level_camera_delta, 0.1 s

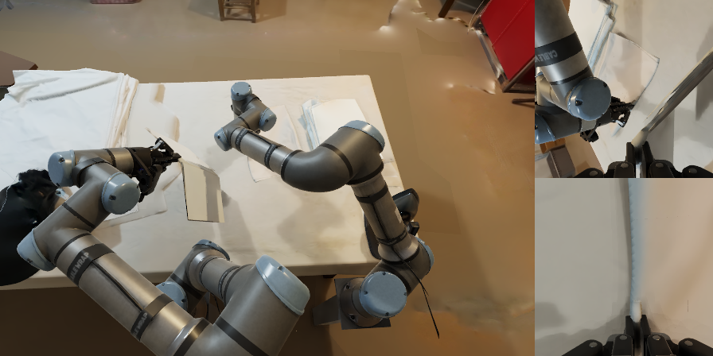R -86 1075 760, 0 100 0, 99 0 17, 9. L -267 745 469, 49 69 53, -47 72 -51, 9. Camera 1096, 1 88 47, 100 -1 0

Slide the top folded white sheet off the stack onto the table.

R499500501500500500491 L500500500500500500491
